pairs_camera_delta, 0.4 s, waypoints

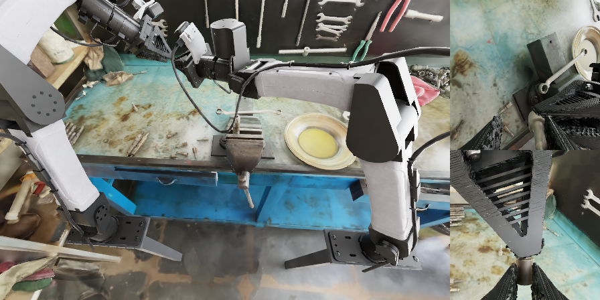R -134 -245 527, -85 -30 43, 46 -82 34, 13. L -164 -262 523, 66 26 71, 72 6 -69, 33. Camera 563, -3 -56 -83

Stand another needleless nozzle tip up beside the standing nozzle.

R: position x=+0 y=-1 z=-2 rotation rx=+0.6 ry=-0.3 rz=+0.1 grip=-13 | L: position x=+2 y=-3 z=-18 rotation rx=+1.6 ry=+2.7 rz=-0.5 grip=+1
